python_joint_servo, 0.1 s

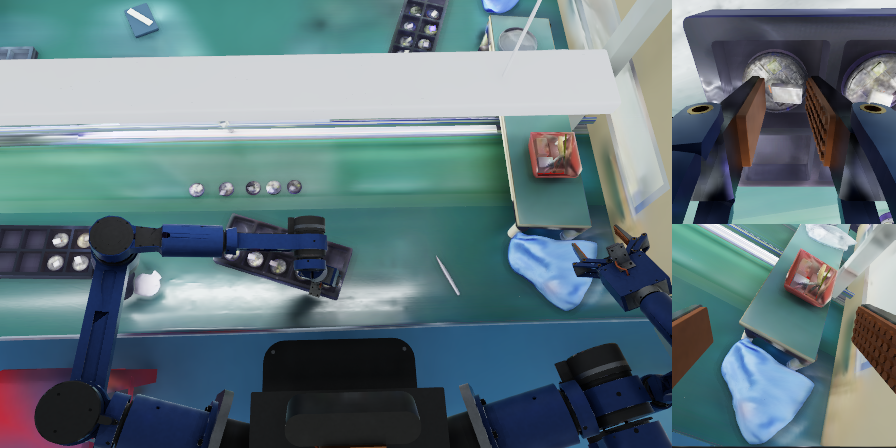R joints 85 -89 -152 76 116 -35, 324 -506 358, 80 3 -60, 30 -89 35, 75. L joints -1 79 -84 100 -69 -72, 347 39 39, 20 -7 -98, 32 95 0, 25. Camera -14 21 1295, 38 -1 -93, -2 -100 0
right.servo_j([1.483, -1.547, -2.655, 1.324, 2.031, -0.608])
right.gripper.move(0.075)
left.servo_j([-0.024, 1.373, -1.459, 1.742, -1.199, -1.250])
left.gripper.move(0.025)

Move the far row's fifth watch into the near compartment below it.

left.servo_j([-0.043, 1.365, -1.466, 1.723, -1.206, -1.247])
